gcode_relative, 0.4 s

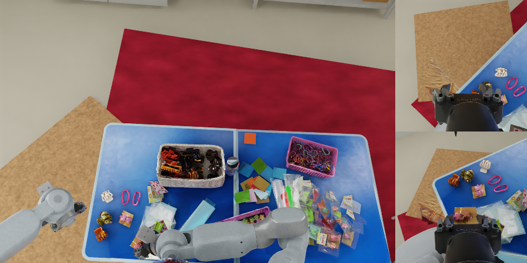R 235 169 92, 15 45 -88, 91 -42 -6, 65. L 283 414 166, 6 16 -98, 73 -68 -7, 80. Camera 50 -28 1434, 44 1 -90, 8 -100 2

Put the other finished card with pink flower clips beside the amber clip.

T1 G91 G1 X4.6 Y75.7 Z-33.4 A1.1 B-1.5 C11.9 S52.3
T2 G91 G1 X0.0 Y0.0 Z0.0 A0.0 B0.0 C0.0 S80.1
